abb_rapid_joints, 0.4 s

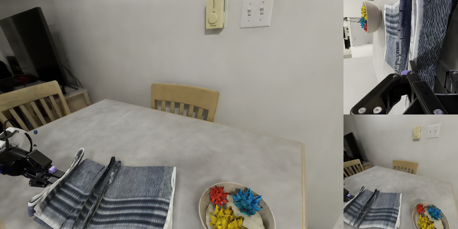R joints 58 27 -18 -144 -64 117 74, 374 41 61, 35 -84 -41, -19 36 -91, 33. Camera 273 -465 429, 72 52 -45, 55 -83 -9
MoveAbsJ [58.2,27.2,-17.7,-144.3,-64.3,117.4,73.9], vmax, fine, tool0;
g_MoveTo 33.0;

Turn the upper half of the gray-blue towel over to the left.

MoveAbsJ [59.9,29.8,-16.6,-141.6,-61.9,113.5,75.9], vmax, fine, tool0;
g_MoveTo 0.0;
